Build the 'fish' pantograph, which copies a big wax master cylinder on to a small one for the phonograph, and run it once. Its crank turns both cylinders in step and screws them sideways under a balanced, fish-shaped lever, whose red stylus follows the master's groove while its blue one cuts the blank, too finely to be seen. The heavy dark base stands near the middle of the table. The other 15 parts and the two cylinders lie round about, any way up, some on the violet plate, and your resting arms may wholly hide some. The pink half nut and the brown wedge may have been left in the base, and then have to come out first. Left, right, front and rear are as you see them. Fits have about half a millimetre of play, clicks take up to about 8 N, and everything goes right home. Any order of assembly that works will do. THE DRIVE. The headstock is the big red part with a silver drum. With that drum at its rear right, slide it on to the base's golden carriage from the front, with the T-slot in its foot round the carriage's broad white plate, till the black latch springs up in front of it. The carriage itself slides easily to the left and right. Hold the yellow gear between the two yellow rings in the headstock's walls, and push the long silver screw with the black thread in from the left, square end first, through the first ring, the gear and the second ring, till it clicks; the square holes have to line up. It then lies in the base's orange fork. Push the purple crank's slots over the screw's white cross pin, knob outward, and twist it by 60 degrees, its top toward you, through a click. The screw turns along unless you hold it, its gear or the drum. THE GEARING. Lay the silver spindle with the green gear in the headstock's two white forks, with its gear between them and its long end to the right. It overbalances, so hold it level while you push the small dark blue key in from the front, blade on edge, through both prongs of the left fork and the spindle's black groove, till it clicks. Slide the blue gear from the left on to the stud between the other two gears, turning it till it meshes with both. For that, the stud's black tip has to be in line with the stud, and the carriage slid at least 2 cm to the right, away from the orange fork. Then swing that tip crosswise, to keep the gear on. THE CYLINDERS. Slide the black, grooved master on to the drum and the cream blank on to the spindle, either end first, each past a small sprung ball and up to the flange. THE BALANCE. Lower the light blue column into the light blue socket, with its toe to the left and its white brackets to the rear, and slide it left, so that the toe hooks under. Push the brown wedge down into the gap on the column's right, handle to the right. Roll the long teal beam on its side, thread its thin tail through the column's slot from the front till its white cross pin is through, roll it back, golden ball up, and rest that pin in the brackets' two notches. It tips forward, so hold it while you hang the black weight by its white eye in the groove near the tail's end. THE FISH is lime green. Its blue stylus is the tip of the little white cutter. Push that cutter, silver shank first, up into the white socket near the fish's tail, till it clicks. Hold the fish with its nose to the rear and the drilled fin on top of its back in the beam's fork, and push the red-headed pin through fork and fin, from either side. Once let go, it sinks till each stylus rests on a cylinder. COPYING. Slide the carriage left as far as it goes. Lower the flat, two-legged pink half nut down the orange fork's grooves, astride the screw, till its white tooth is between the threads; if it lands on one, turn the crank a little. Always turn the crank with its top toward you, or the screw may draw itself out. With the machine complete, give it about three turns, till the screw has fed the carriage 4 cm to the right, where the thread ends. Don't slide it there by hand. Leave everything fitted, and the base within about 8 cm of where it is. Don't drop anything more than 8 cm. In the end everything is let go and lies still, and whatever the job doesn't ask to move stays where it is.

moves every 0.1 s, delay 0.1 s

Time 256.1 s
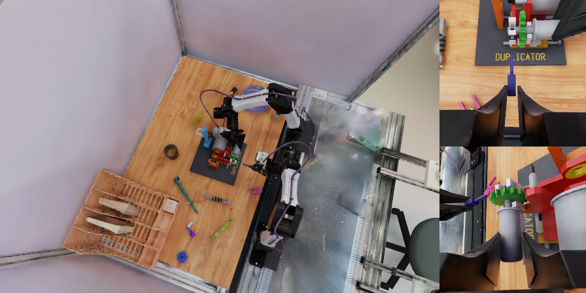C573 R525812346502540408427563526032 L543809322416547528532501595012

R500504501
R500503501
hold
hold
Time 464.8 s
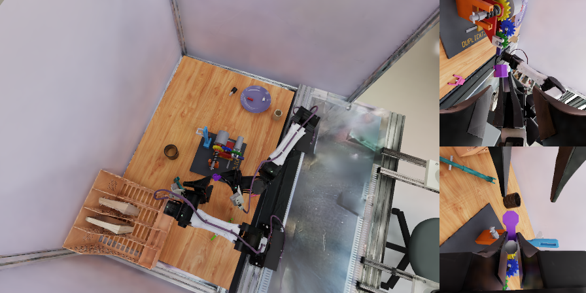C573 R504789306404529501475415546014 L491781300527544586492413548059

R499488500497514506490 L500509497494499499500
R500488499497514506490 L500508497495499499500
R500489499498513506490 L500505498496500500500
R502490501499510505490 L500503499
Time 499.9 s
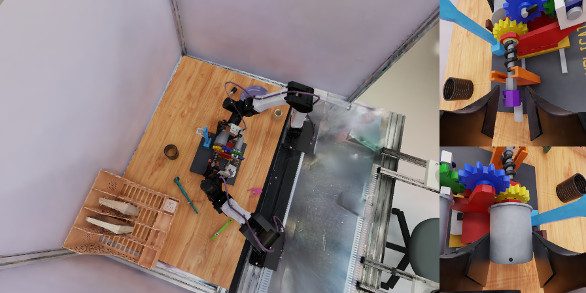C573 R505817360454545423413459528060 L495816325507539592580553472036

L497489484498497497500
L501476479
L505462477
L505466483502500502500
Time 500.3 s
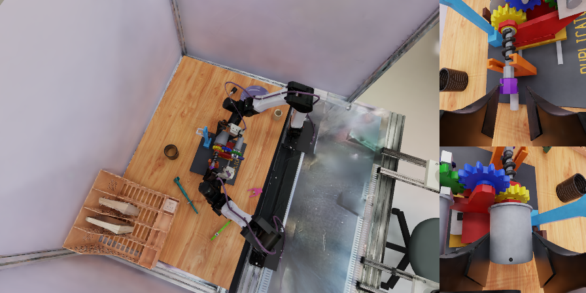C573 R505817360454545423413459528060 L494815320505542591583548473036

L505479490
L504494496
L502500497
L501498498
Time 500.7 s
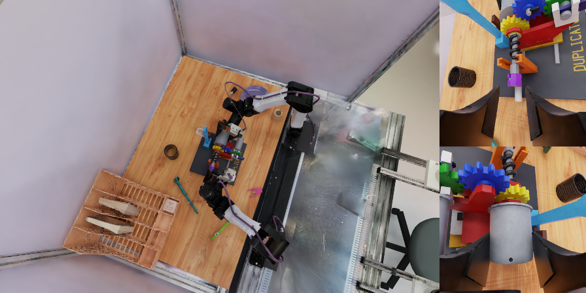C573 R505817360454545423413459528060 L495808317505541591583549474036

L500497499
L500496499
L500496499
L500496499
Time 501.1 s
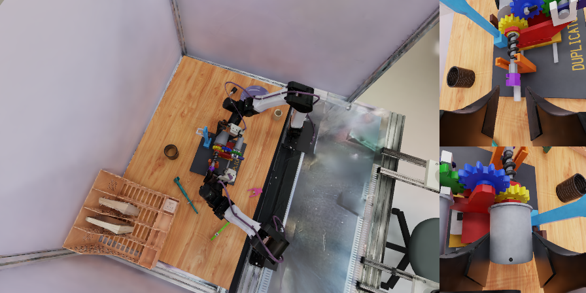C573 R505817360454545423414458528060 L496809317505541591583549473036

L500497499
hold
hold
hold
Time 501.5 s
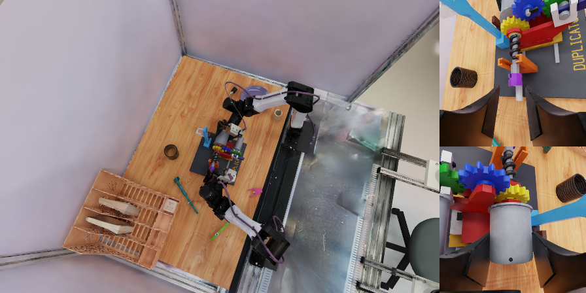C573 R505817360454545423414458528060 L495807317505541591582550473036

hold
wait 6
L498500496499494494540
L496498491498489488540
L494496487498483483538
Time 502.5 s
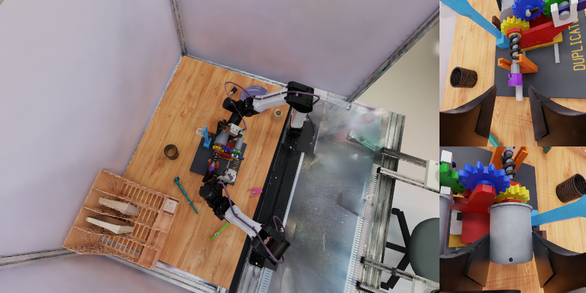C573 R505817360454545423414458528060 L495807317505540591583549474060

L493496485497480479511
L493498484497477477507
L493501483496476475500
L492501483497475475500
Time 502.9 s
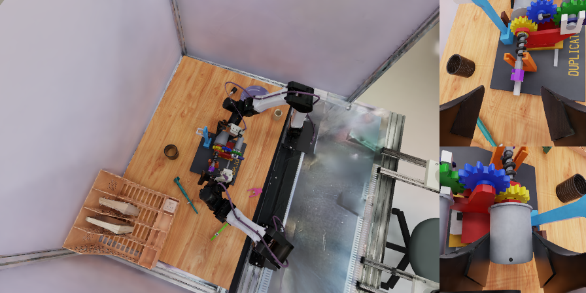C573 R505817360454545423414458528060 L494803314498539592592536487084

L493501483497475474500
L493500483498475475500
L493499483499474475500
L493498484500474476500
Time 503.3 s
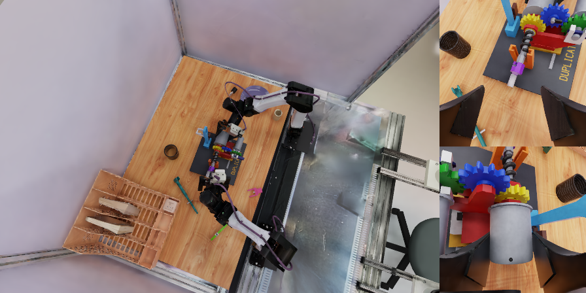C573 R505817360454545423414458528060 L493802310488541590599515506084

L493497484500474476500
L493497484501474476500
L493497484501474476500
L492495485503474476500
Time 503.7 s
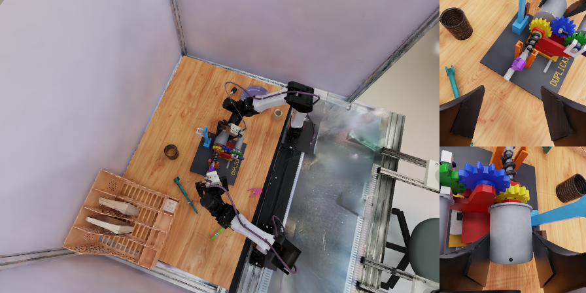C573 R505817360454545423414458528060 L492799306479543588597495526084

L492494486503474477500
L492493486504473478500
L492491487505473479500
L491489487506473479500
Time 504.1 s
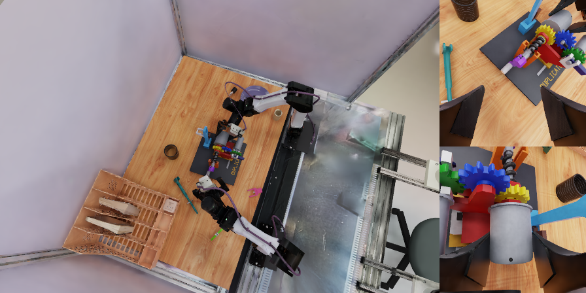C573 R505817360454545423414458528060 L492797302470544584586475544084

L490490487507473479500
L489491486507473479500
L490490487507473480500
L490488487508473481500
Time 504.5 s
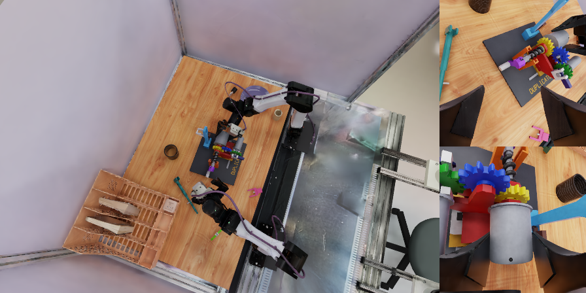C573 R505817360454545423414458528060 L491794299461545580569457558084

L489486487509473482500
L488485487510473482500
L487486487510473482500
L487485487511473482500
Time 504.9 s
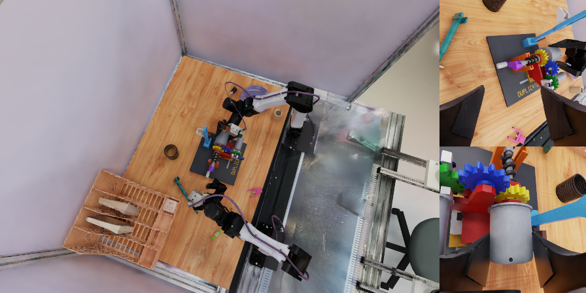C573 R505817360454545423414458528060 L490790296453546575547441566084

L487484487512473483500
L486482486513473484500
L486481486513473485500
L486483487512474487500
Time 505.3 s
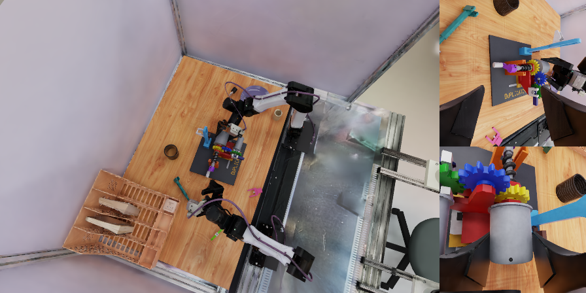C573 R505817360454545423414458528060 L489787292445546569522428566084

L486484488511476488500
L487486489510478490500
L487487489509480491500
L487489491506485494500
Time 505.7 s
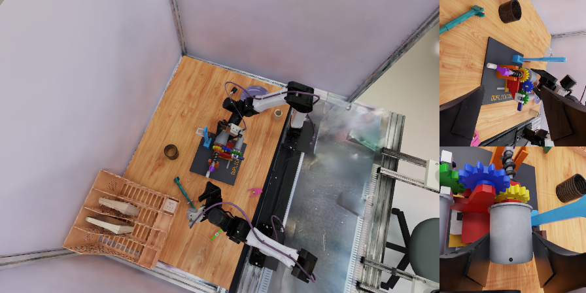C573 R505817360454545423414458528060 L488784290439546564502420560084

L488491493503489497500
L489493495501492499500
L490493497500494501500
L489492497500494501500
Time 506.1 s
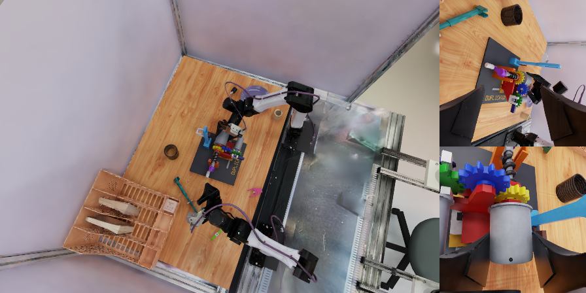C573 R505817360454545423414458528060 L488783288437547562494418557084

L490492498500494502500
L491492498500495502500
L493495499500497501500
L495498500
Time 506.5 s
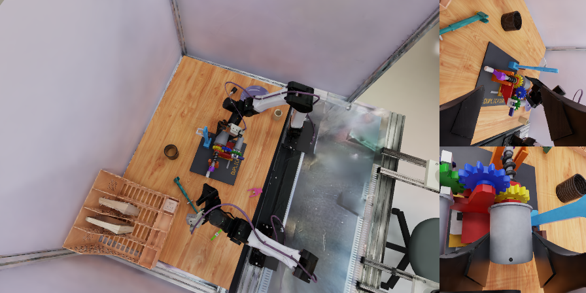C573 R505817360454545423414458528060 L486781287434546559492418556084

L498500501
L500502501
hold
R498499495
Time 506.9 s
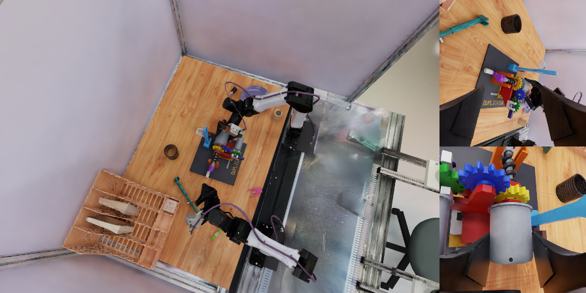C573 R505817360454545423414458528060 L485781287433547558491418556084

R497499490
R495499486
R493499483
R493499482
R493499482
R493499482
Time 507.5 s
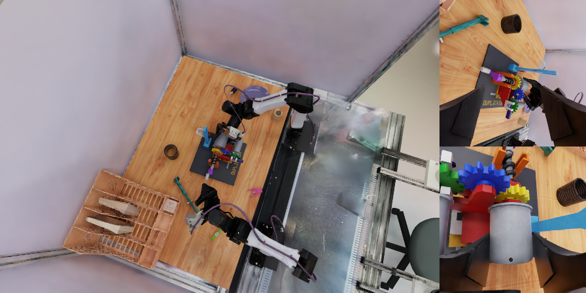C573 R503817356454546424414458527060 L485781287433547558491418556084

R493499483
R494499485
R494499486
R494499487
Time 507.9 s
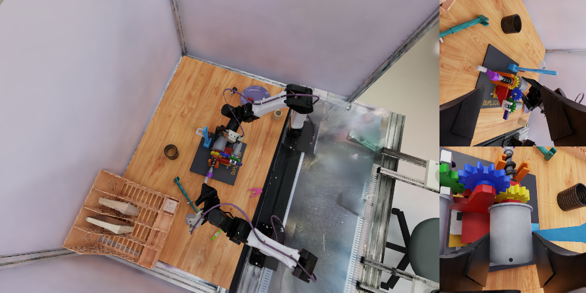C573 R502817352454546424414458527060 L485781287433547558491418556084

R494499487
R495499488
R496499491
R496499493
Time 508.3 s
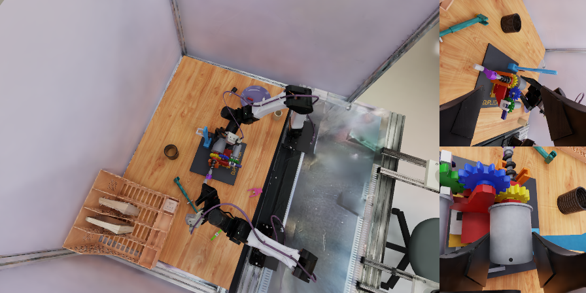C573 R501817350453546424414458527060 L485781288434547558491418556084

R497499495
R497499495
R497499495
R497499495
R497499496
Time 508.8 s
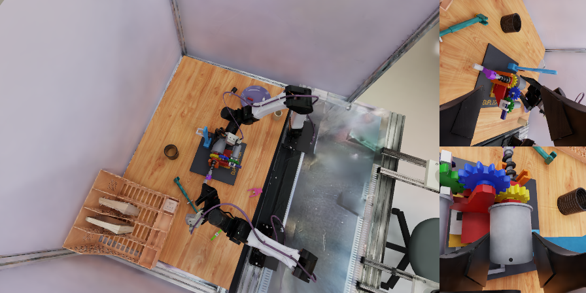C573 R501817349453546424414458528060 L485781288434547559492418556084

R498499498
R498499498
R498499498
R498499498
R498499498
R498499498
R498499498
R498499498
R498499498
R498499498
R499499500
R499500501
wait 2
R499500501500500500514
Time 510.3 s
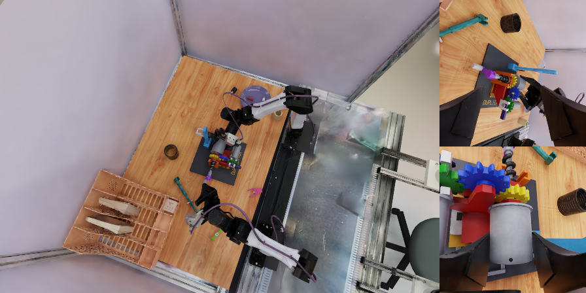C573 R501817349453546424414458528060 L485781288434546559492418556084

R499500501500500500512
R499500501500500500511
R503504502
R504505503501500497500
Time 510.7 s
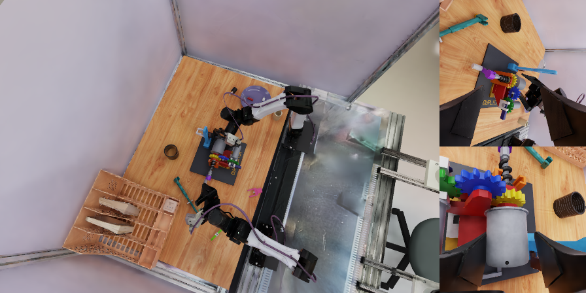C573 R500816348452544424415456528071 L485781288434546559492418556084

R504505503
R507498507
R511491510
R517480513
R522470519
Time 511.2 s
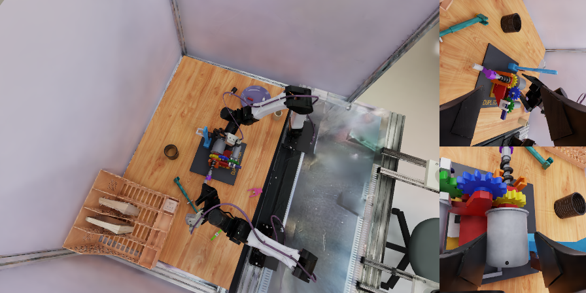C573 R500815348453544423414456527071 L485781288434547559492418556084

R519473516
R514483511
R510497506
R511506504500500495500
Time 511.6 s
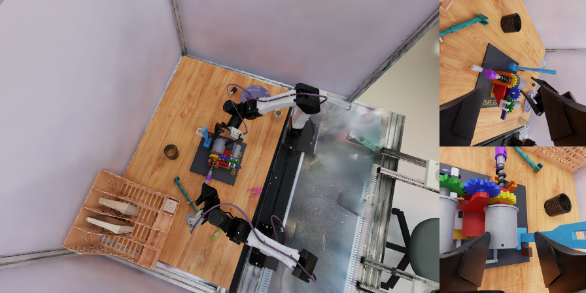C573 R503806352452543423415454527071 L485781288434547559492418556084

R510506504500501495500
R509505504500501496500
R507504504500501497500
R506503503
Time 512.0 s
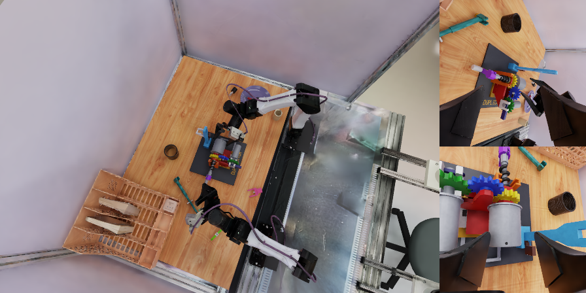C573 R504807352453544423414457527071 L485781288434547559492418556084

R504502501
R504502500
R503503499
R503504499
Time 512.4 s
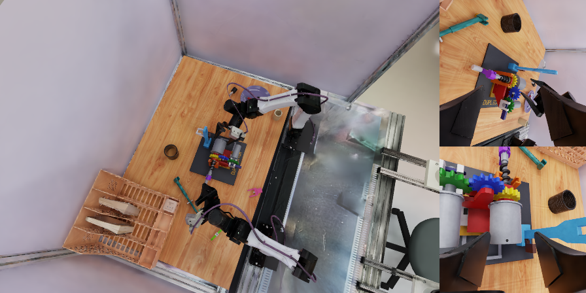C573 R505807353453545424414457527071 L485781288434547559492418556084

R501503499
hold
hold
hold
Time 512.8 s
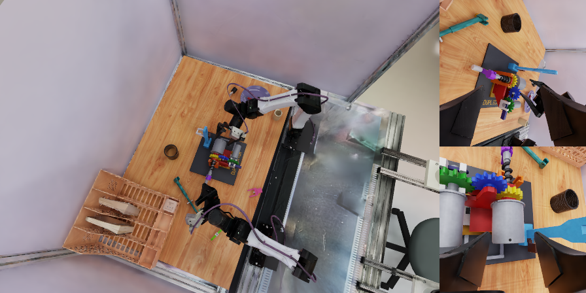C573 R506808353454545424414458527071 L485781288434547559492418556084

R498479490500496504513
R496458481500492509513
R497437472499488513510
R496420467499486517500
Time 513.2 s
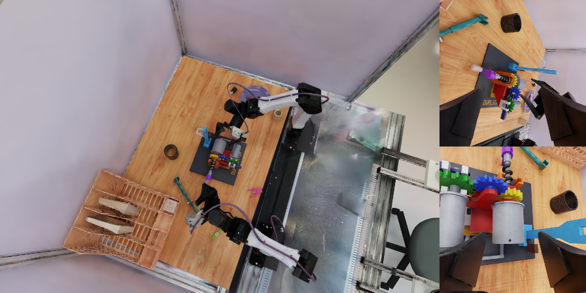C573 R505804352454544423414456526083 L485781288434547559492418556084

R487424464499491513500
R477436465500497506500
R465462472501505498500
R455485482502513491500
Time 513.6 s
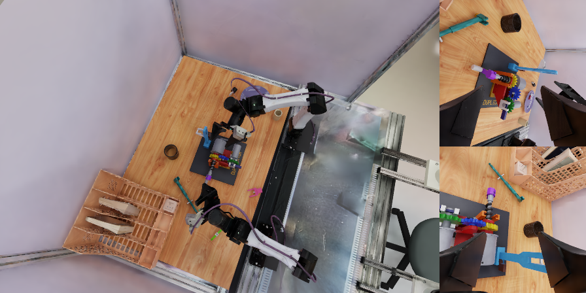C573 R501780341456535417421442517084 L485781288434547559492418556084

R452506491503518487500
R450513494502522486500
R449509492501523488500
R452503492500523491500
